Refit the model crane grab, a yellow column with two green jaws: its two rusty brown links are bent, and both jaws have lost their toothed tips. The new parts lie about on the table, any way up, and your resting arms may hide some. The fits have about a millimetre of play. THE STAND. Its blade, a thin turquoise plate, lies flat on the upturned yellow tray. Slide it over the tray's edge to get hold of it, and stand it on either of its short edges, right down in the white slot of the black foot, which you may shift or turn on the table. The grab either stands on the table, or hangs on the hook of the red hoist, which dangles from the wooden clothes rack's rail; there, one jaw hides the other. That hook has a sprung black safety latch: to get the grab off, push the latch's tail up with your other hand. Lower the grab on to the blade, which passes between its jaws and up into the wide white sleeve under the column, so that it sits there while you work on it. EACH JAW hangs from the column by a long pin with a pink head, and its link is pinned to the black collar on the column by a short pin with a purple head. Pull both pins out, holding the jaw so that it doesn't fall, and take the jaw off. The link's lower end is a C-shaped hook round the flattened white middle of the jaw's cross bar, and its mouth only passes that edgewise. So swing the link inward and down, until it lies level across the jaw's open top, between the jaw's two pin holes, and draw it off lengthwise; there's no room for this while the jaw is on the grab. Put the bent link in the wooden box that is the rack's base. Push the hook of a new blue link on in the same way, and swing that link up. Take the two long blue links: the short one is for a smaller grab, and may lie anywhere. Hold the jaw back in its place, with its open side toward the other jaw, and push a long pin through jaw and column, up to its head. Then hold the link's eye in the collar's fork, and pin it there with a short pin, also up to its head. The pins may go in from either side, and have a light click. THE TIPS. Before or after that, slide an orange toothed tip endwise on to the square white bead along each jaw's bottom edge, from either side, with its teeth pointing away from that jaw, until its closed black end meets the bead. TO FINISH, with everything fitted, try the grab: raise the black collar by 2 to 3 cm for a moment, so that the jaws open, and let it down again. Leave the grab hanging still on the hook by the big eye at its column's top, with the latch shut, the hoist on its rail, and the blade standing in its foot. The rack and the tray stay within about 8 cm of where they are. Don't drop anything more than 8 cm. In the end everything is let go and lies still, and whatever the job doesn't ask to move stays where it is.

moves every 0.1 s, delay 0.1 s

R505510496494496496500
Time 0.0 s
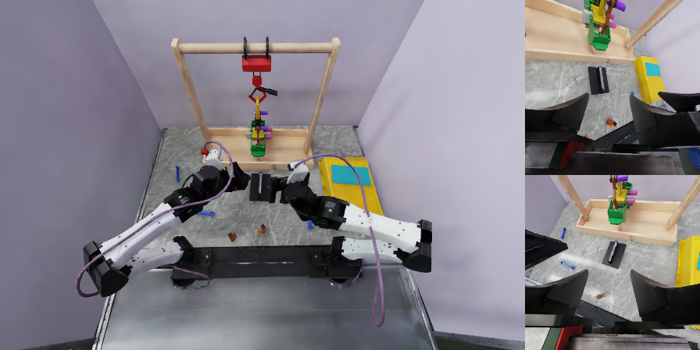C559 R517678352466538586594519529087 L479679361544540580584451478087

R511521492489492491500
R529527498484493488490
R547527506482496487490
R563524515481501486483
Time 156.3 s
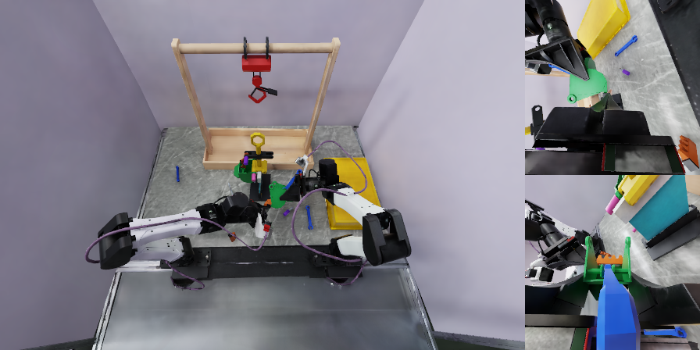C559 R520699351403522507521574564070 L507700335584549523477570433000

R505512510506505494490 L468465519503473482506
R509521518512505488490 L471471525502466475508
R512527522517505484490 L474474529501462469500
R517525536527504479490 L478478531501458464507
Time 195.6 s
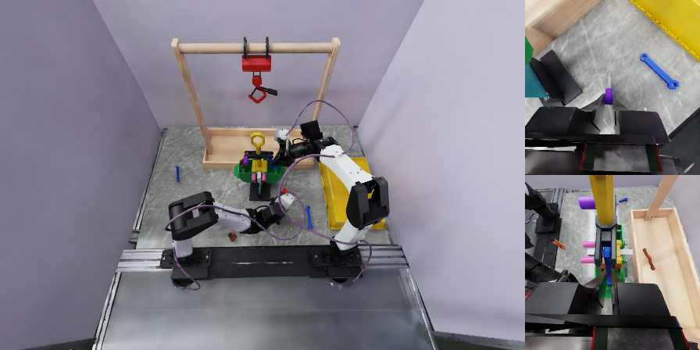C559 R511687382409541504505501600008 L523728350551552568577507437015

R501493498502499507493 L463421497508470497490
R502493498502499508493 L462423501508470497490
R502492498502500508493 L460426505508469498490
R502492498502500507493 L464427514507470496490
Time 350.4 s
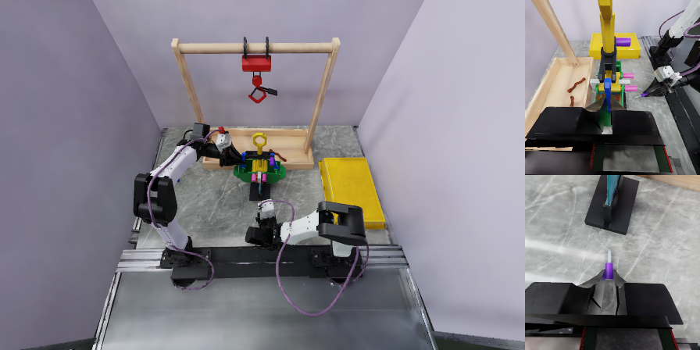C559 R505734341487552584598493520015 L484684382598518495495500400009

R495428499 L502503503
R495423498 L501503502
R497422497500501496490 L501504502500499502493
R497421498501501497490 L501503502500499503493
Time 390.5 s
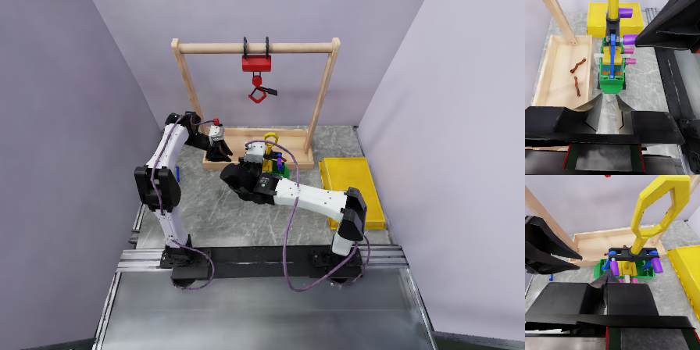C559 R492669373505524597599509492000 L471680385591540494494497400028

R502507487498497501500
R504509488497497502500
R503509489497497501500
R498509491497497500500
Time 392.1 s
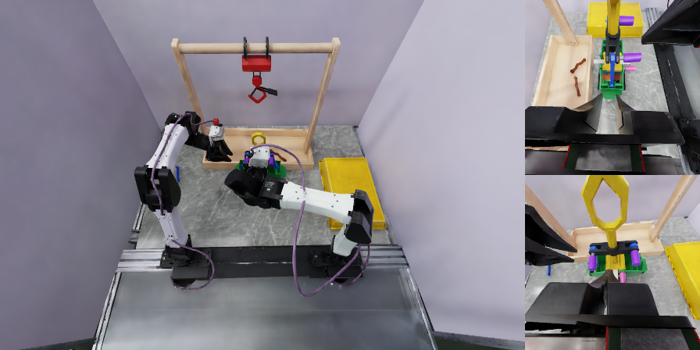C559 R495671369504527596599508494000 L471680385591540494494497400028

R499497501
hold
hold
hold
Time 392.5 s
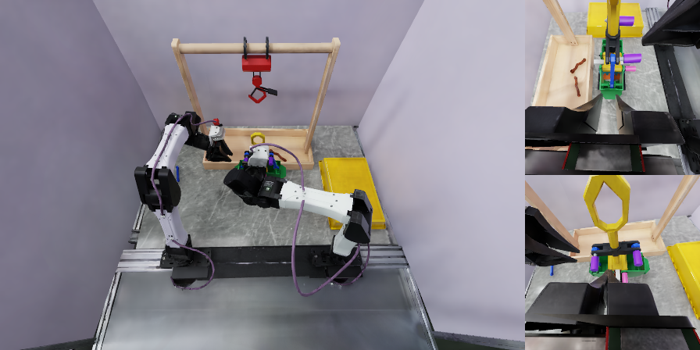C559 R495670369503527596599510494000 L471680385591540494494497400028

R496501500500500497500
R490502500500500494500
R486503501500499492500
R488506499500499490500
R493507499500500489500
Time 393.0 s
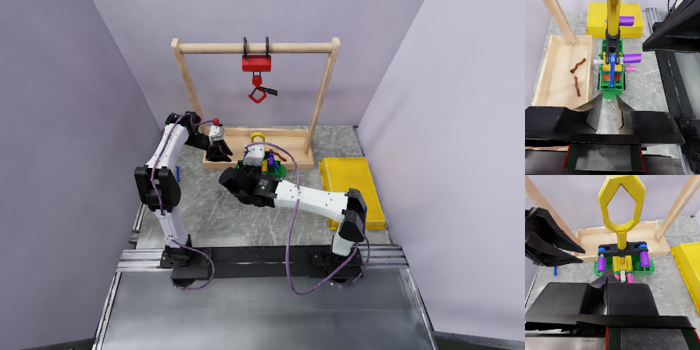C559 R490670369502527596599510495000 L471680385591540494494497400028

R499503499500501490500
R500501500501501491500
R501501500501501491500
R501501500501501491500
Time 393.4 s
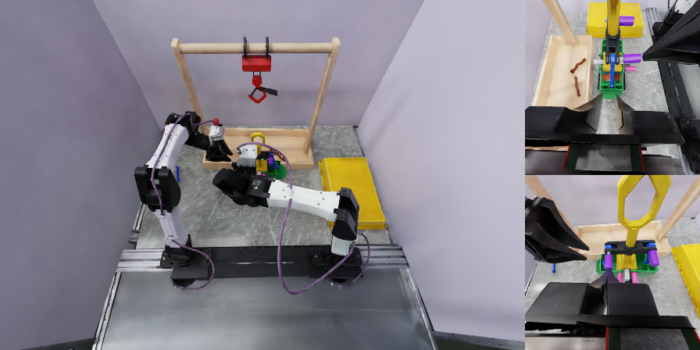C559 R486671369502528596600506496000 L471680385591540494495497400028

R499501500501501490500
R501502500501501491500
R504502499501501492500
R508501499502502492500
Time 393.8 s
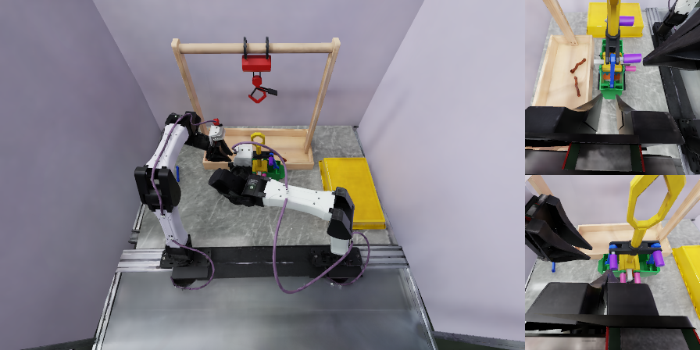C559 R484672369502529596600504497000 L471680385591540494495497400028

R508500500502502493500
R508500500502502493500
R508500500501501493500
R507500500501501494500
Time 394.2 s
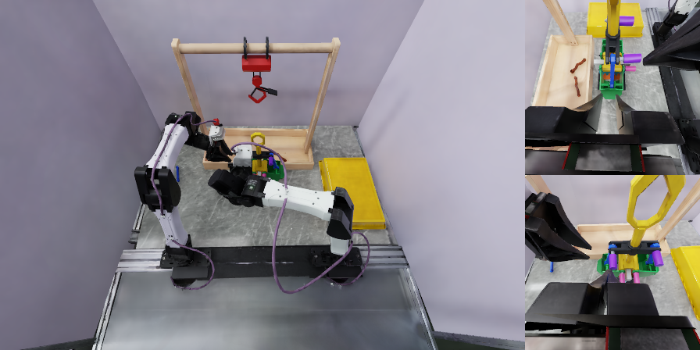C559 R484672369503528596600502496000 L471680385591540494495497400028

R505501500501501496500
R503500500
hold
hold
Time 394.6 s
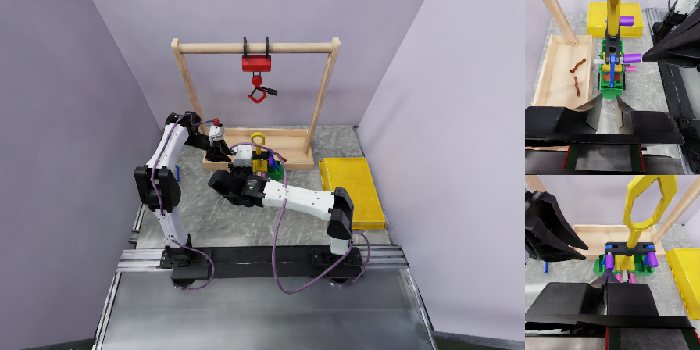C559 R486671369505527596600498495000 L471680385591540494495497400028

hold
R499502500
R499502500
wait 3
R499502501
R499502503
R500502505
R499502506
R499502507
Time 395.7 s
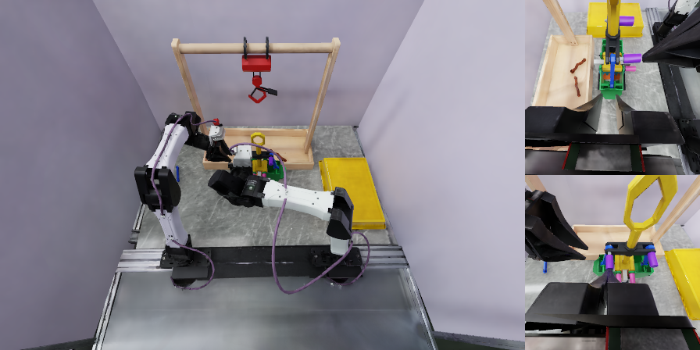C559 R486671369505526596600497495000 L471680385591540494495497400028

R500503507
R500504509
R501505510
R502507510
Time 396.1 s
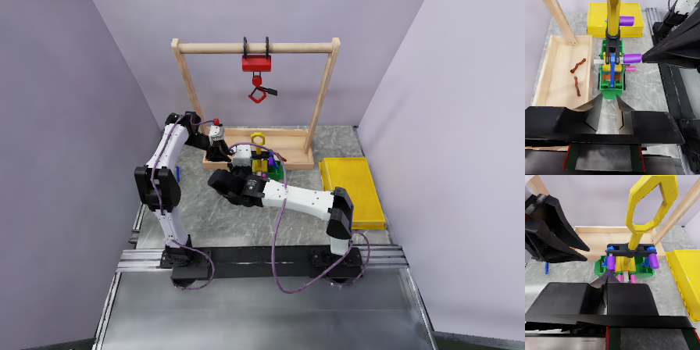C559 R485671370505525597600498496000 L471680385591540494495497400028

R502508510
R502507509
R502506509
R503506508
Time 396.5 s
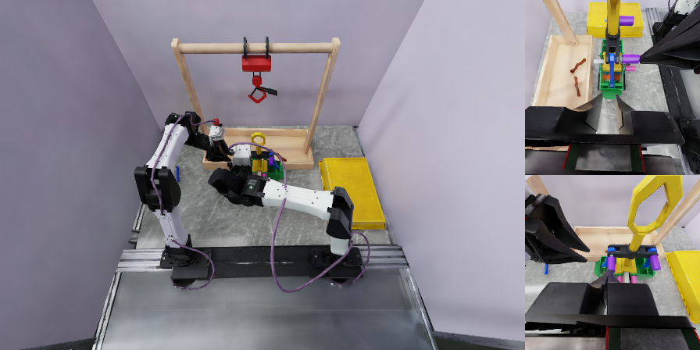C559 R485671371504525597600498496000 L471680385591540494495497400028

R503506508
R503506508
R503506508
R503506507
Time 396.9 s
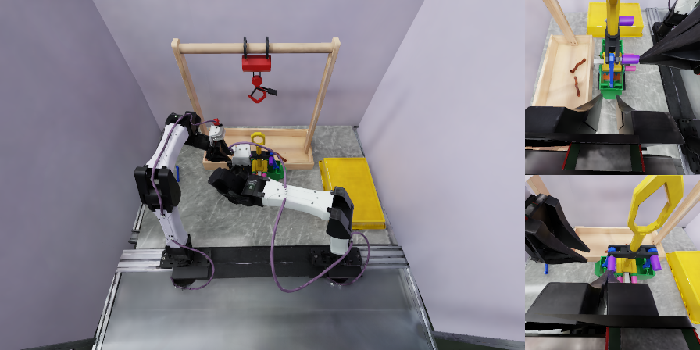C559 R485671371504525597600498496000 L471680385591540494495497400028

R503505505
R503504503
hold
R499498498
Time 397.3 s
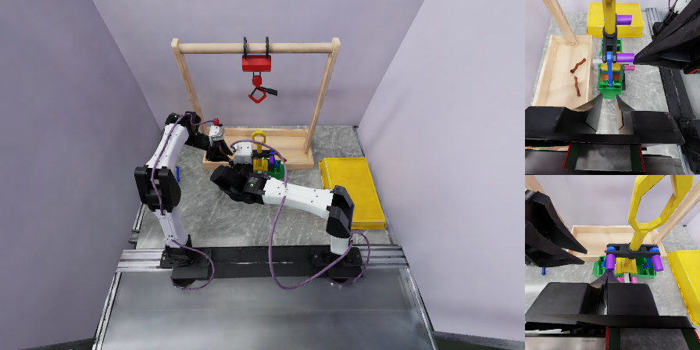C559 R486673373505527596600498496000 L471680385591540494495497400028

R499498498
R499498498
R500498498
R500498498
R500498498
R500498498
R500498499
R500498499
R500498499
R500498499
R500498499
R500498499
R500498499
R500498500
R500498500
R500498501
R500498500
R505500490500502497500
R511502480500503494500
R513506474499502486500
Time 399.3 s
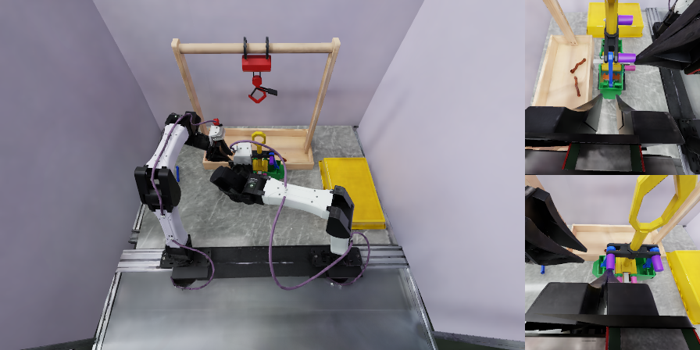C559 R486674372505527596600496496000 L471680385591540494495497400028

R512507473500501480500
R511513479499500472500
R511522486499501464500
R513529490498501457500
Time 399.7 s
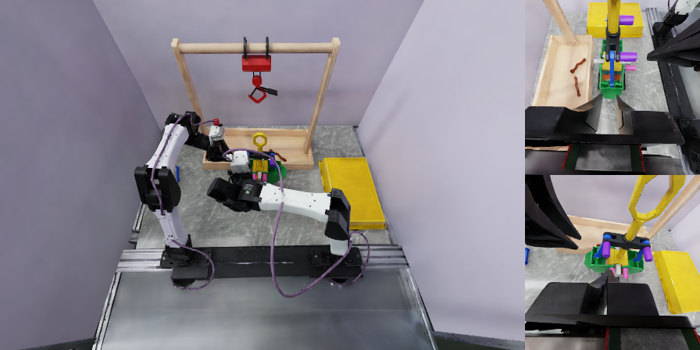C559 R488675365509527596598479496000 L471680385591540494495497400028

R515531492498501453500
R512530492498500455500
R507527492498500459500
R504524495499499464500
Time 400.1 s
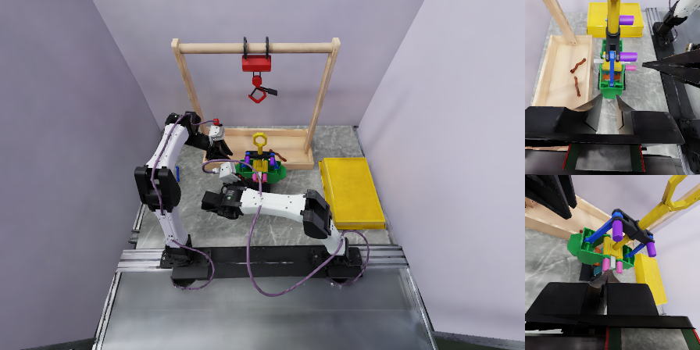C559 R490687363520524595581442498000 L471680385591540494495497400028

R503522497500499467500
R507512502501500476500
R506502507501500484500
R505495507502500491500
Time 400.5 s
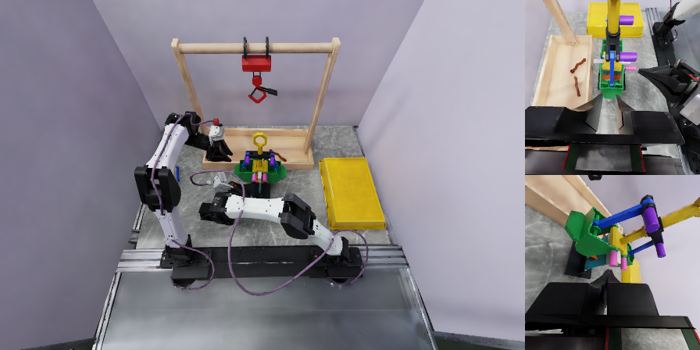C559 R490696362526520594561421500000 L471680385591540494495497400028

R503492505502499495500
R503493504502500497500
R503494504502500497500
R504494503501500497500
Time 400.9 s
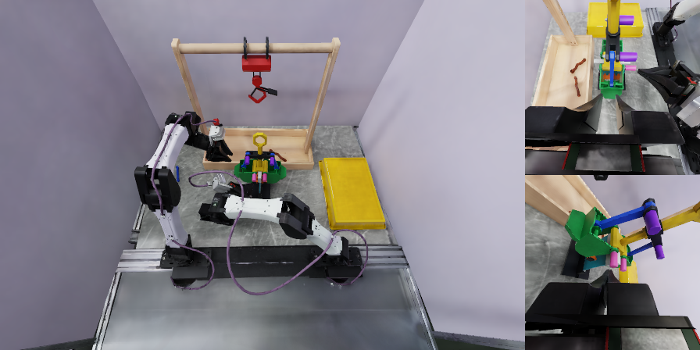C559 R490695363526518595558419500000 L471680385591540494495497400028

R504494503501500497500
R504495502
R503496502
R502497500
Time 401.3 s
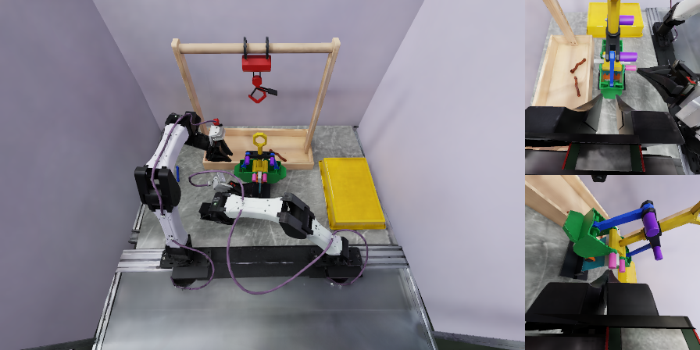C559 R490695364526517595557418499000 L471680385591540494495497400028

R502497499
R502498499
R501498499
hold
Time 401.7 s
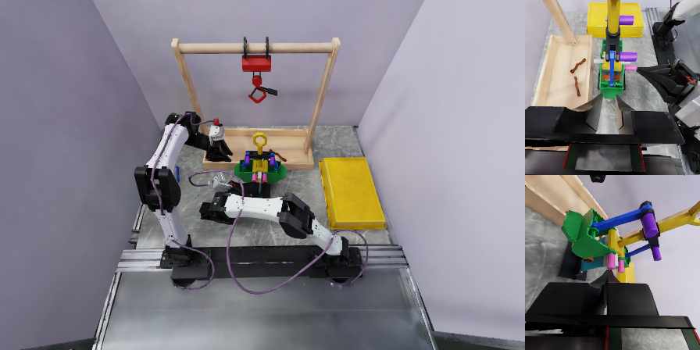C559 R491694364527517595556417499000 L471680385591540494495497400028

hold
hold
R502498500501500502500
R503497500502500503500
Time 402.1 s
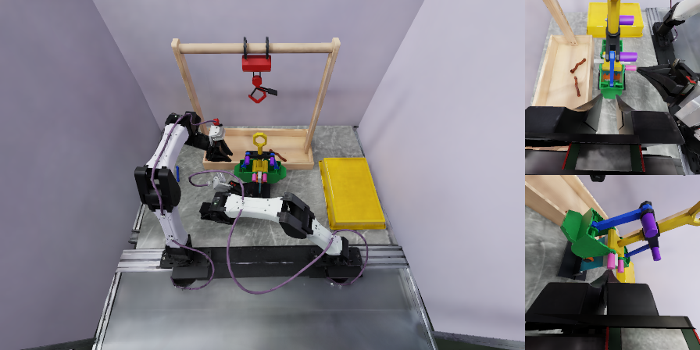C559 R491694364527517595556417499000 L471680385591540494495497400028

R502497501502500503500
R499498504502500504500
R498500506502500504500
R498501507501500503500
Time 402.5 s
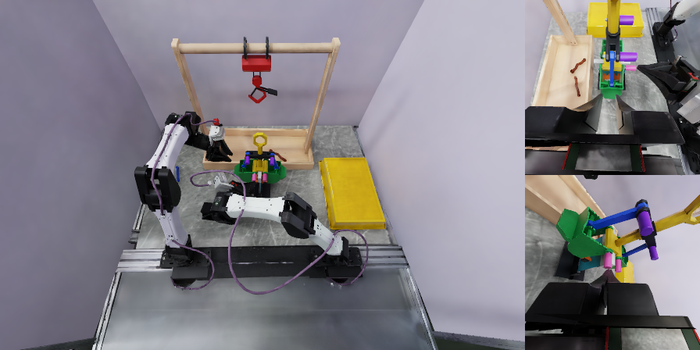C559 R492693364526516595556417498000 L471680385591540494495497400028

R498501508501500503500
R497500508501500503500
R497500506501500503500
R496500505501500503500
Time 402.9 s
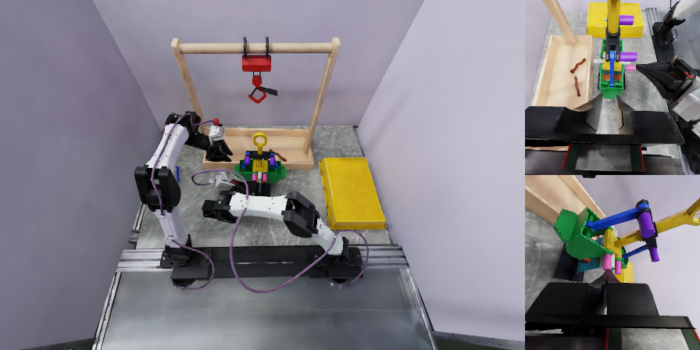C559 R493693365526516595556417499000 L471680385591540494495497400028

R497501504501501503500
R498501504501501503500
R498501504501501503500
R498501504501501503500
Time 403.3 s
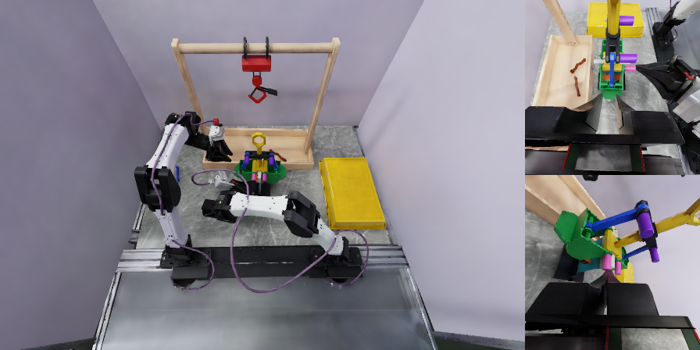C559 R492693365526516595555417499000 L471680385591540494495497400028

R498501503501501503500
R497500502
R497500502
R497500501
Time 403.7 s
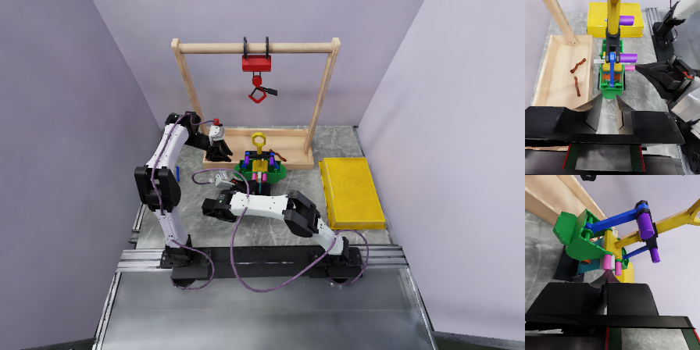C559 R492693366526516595556417498000 L471680385591540494495497400028

R498501501
R498501501
R499502501
R499503501
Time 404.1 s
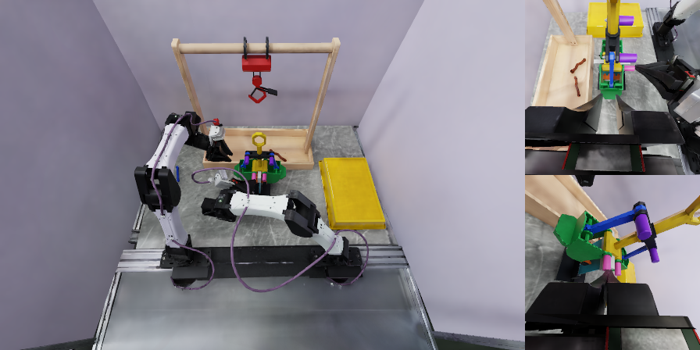C559 R492693366526516595558419498000 L471680385591540494495497400028

R500503501
R500503500
R500503500
R500503500
R500503500
R500503500
R500503500
R500503500
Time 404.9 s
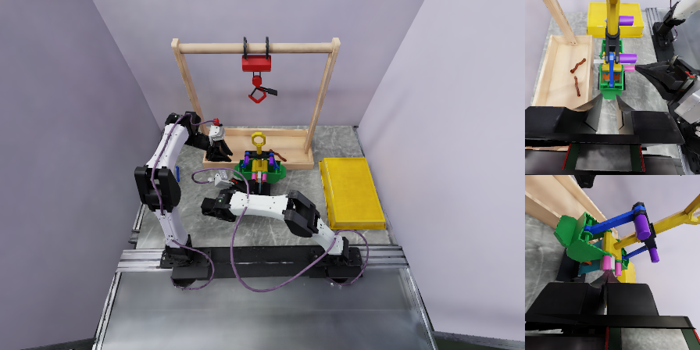C559 R492693366526515595558418497000 L471680385591540494495497400028

R500503500
R500503500
R500503500
R502502494
R503501488
R498503485498500504500
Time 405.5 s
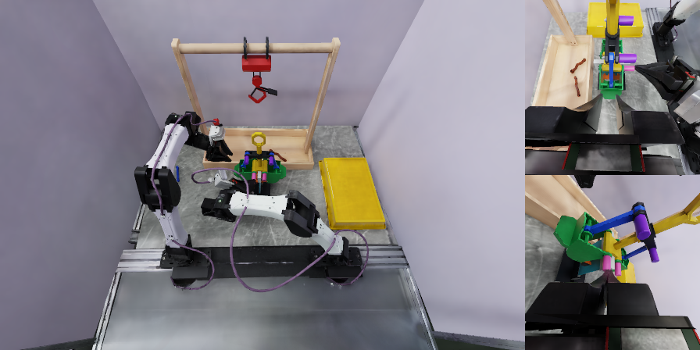C559 R492693366526515595558419497000 L471680385591540494495497400028

R492504483498499508500
R488496485497499518514
R485488486496499526508
R484478490496499536514
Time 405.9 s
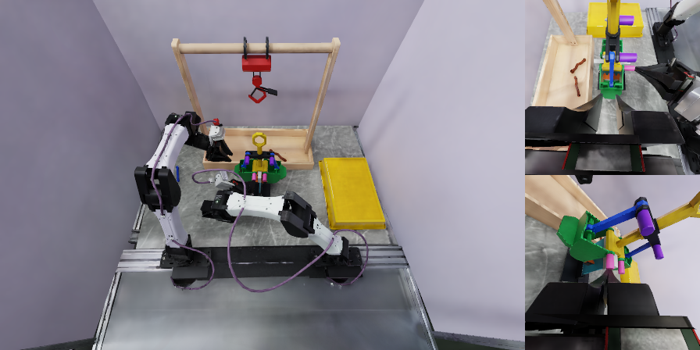C559 R491695365527516595563423495005 L471680385591540494495497400028

R485465494496500544500
R486453496497500550513
R488452497497499550509
R491459501497499545514
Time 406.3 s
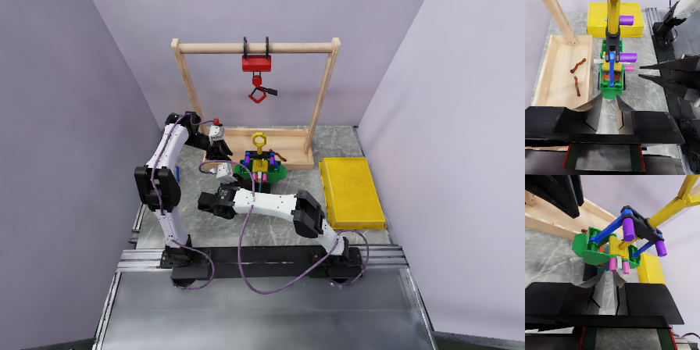C559 R487687365520526595587451495019 L471680385591540494495497400028

R493466503497499540509
R493472506497499534510
R495476508498498528505
R497483513498497519500
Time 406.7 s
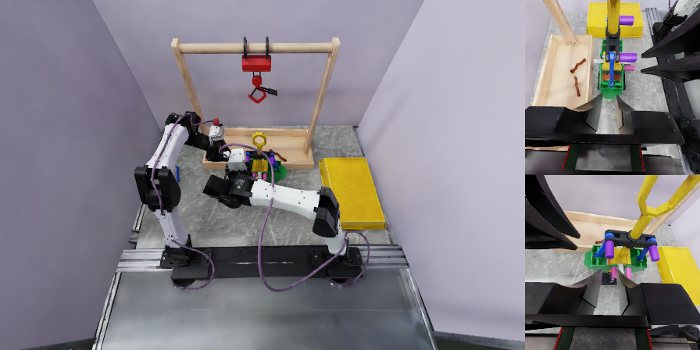C559 R487677368513532594598484492032 L471680385591540494495497400028

R498488517498497513500
R498491516498496507500
R498493513498495504500
R497494504498494502500
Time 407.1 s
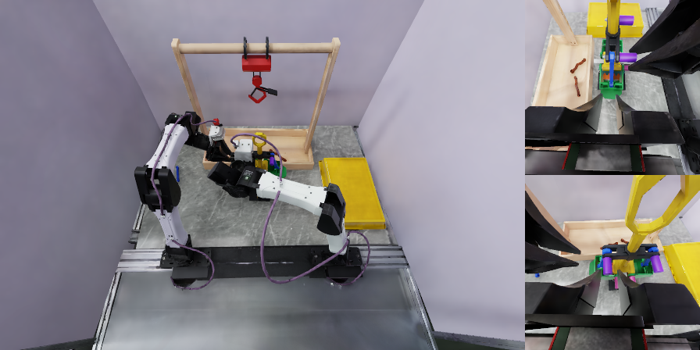C559 R487675376512533594599497489034 L471680385591540494495497400028

R496495497498493501500
R495494493498494501500
R496494491499494501500
R497493491499494501500
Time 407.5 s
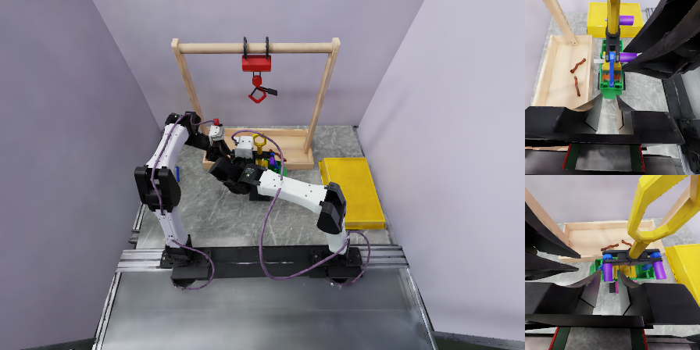C559 R487675378511534594599497489034 L471680385591540494495497400028

R497493491499494501500
R498493492499495501500
R498491494499497502500
R498493496
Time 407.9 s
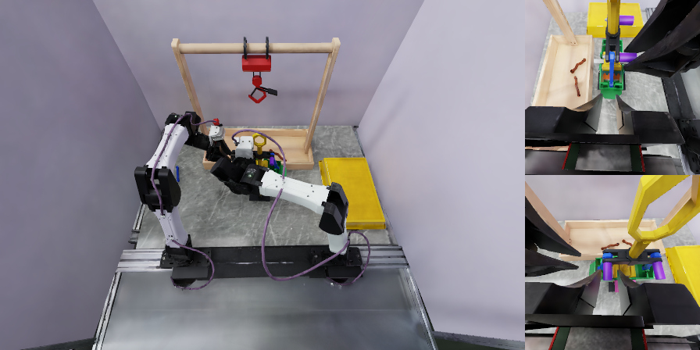C559 R487675377508535593600497492034 L471680385591540494495497400028

R498498497
R498501498
hold
hold
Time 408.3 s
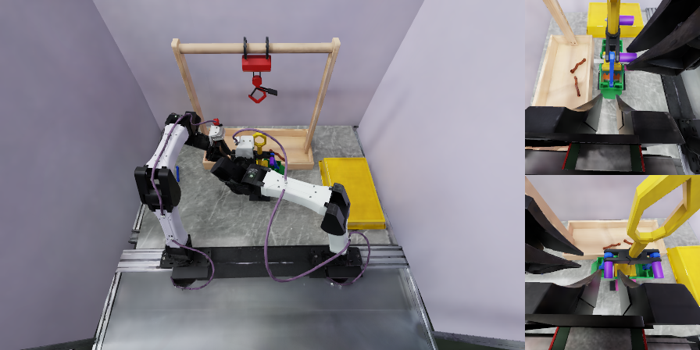C559 R487674376506535593600498494034 L471680385591540494495497400028

hold
hold
hold
hold
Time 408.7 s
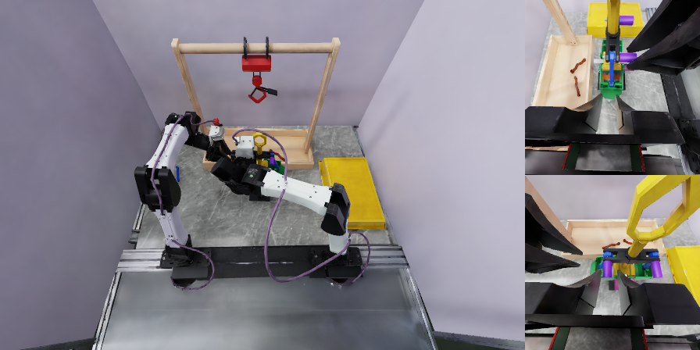C559 R487674376507535593600497494034 L471680385591540494495497400028

hold
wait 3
R498500502501500501500
R498498504501499502500
R498498504
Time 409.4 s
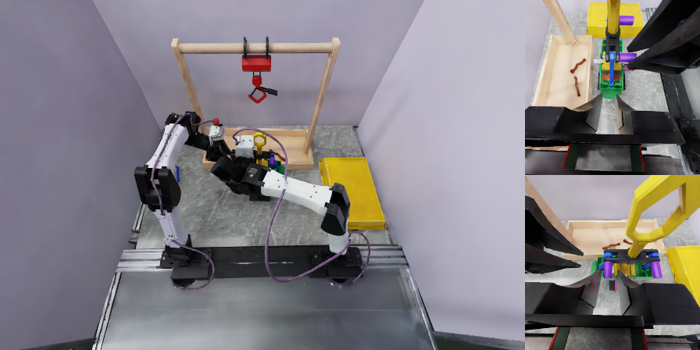C559 R487673376506535593600498494034 L471680385591540494495497400028

R498499504
R498500502501499501466
R499501501500499500466
R500501501500499499477
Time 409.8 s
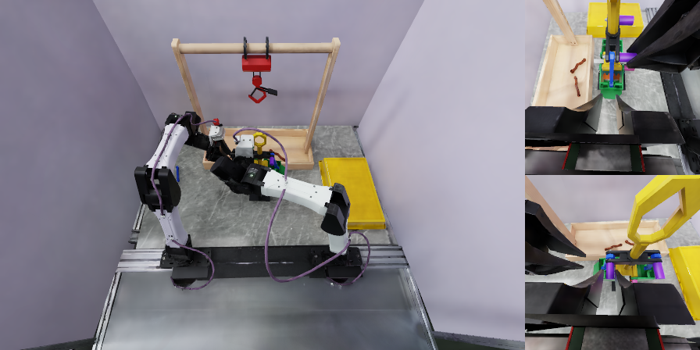C559 R486672377505534594600500494020 L471680385591540494495497400028

R501501501500499499486
R501501501500499499486
R501501501500499500486
R501502501
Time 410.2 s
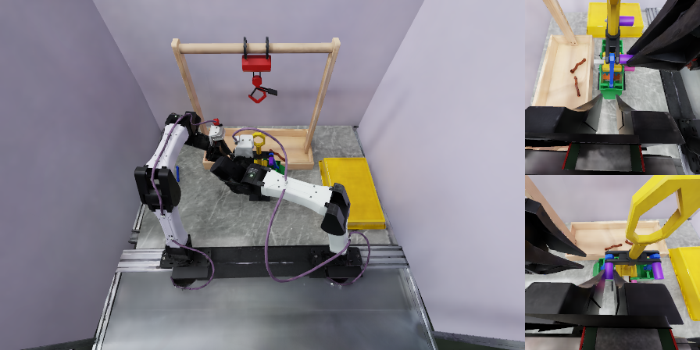C559 R486673377505534594600499495015 L471680385591540494495497400028

R502501500
R502498500
R502494500
R502491500
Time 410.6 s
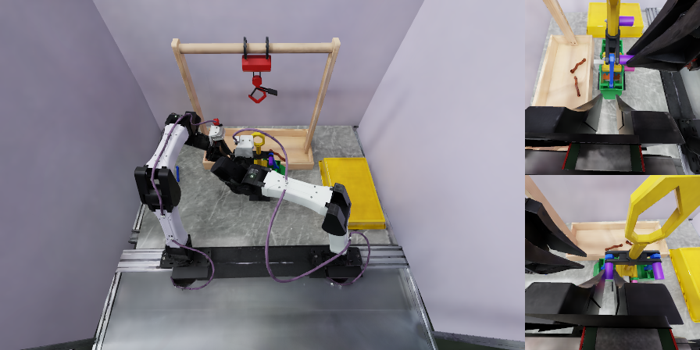C559 R486673377504534594600500495015 L471680385591540494495497400028

R502487500
R502484500
R501480500
R499482501
R498483501
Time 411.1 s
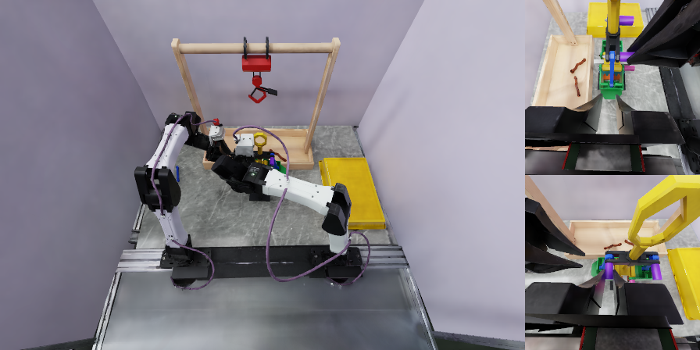C559 R487672377504536593600498496015 L471680385591540494495497400028

R496484501503501503490
R496484501503501503490
R496484501503501503490
R496484501503502503490
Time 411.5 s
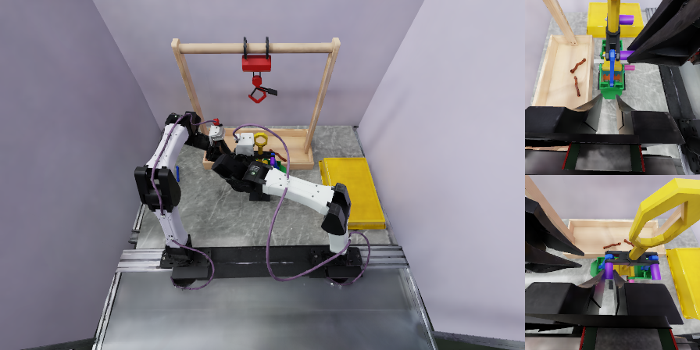C559 R487672376505537593600497496015 L471680385591540494495497400028

R496485502503502503490
R497488502504502504490
R499491502504502504490
R499493502503502503490
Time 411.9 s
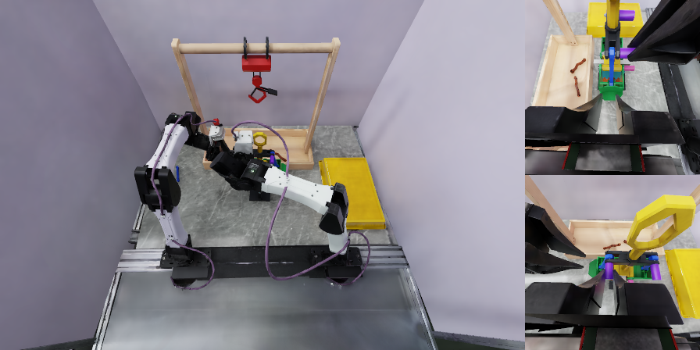C559 R487670377505537593600496496015 L471680385591540494495497400028

R499493502503502503490
R499493502503502503490
R499494502503502503490
R499494502503502503490
